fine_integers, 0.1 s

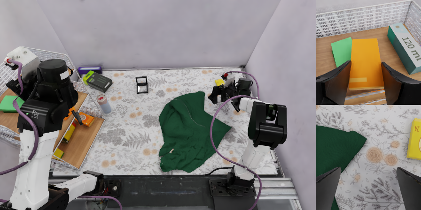R 488 -311 74, 76 43 -49, 45 -89 -9, 92. L 228 416 482, 45 89 -9, 89 -46 -5, 53. Camera -121 7 903, 55 2 -84, 0 -100 -3
48842,-31062,7428,-24266,-5103,-13780,9177,22765,41619,48183,-16396,-9506,-14583,5329

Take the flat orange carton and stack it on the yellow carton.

48920,-29747,11937,-23136,-6335,-14829,9178,22997,40674,48676,-16634,-9308,-15353,1274
